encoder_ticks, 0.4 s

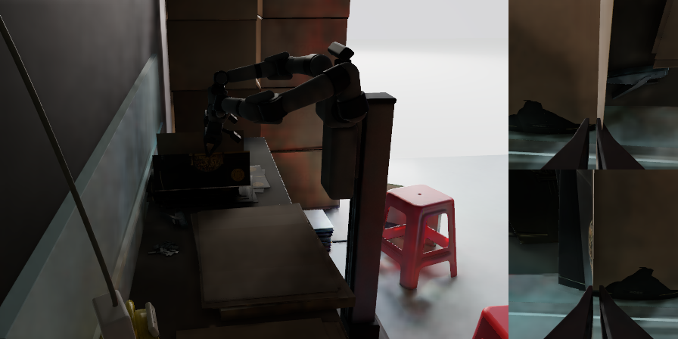R joints -64 66 -55 -82 -85 -66 -10, 461 -384 243, 25 0 -97, -1 100 0, 6. L joints -70 4 -68 -79 -39 -23 -77, 466 -137 233, 25 0 -97, -1 100 -1, 6. Camera 485 1799 872, -10 -93 -34, -99 10 0
1323,2796,1420,1119,1076,1300,1930,6,1255,2096,1280,1146,1609,1792,1167,6

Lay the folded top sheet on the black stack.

1328,2792,1420,1118,1080,1311,1927,0,1252,2083,1277,1155,1605,1793,1167,0
